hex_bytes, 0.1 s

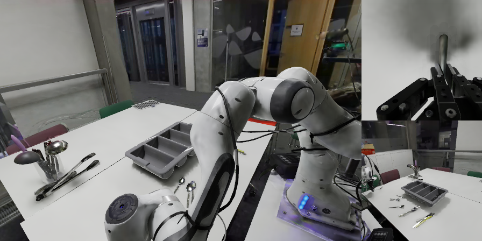R -139 652 246, 0 100 -3, -58 -2 -81, 11. Camera 689, -2 42 91, 100 6 0

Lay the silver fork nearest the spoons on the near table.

8018008137FA80F7FCFF7
